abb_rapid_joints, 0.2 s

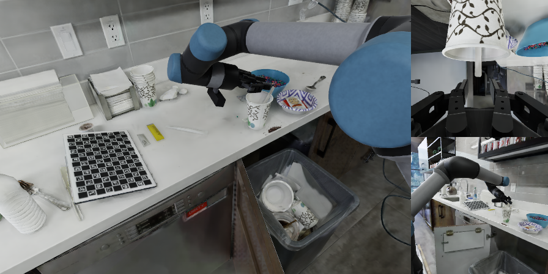R joints -172 -43 52 -52 -150 -39, 679 12 161, -25 -91 -34, 97 -26 0, 34. Camera 179 514 524, 67 -38 -64, -52 -85 -5
MoveAbsJ [-172.2,-43.3,52.1,-51.6,-150.1,-38.8], vmax, fine, tool0;
g_MoveTo 33.8;

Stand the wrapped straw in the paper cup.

MoveAbsJ [-171.9,-43.4,49.3,-52.9,-144.5,-38.0], vmax, fine, tool0;
g_MoveTo 33.9;
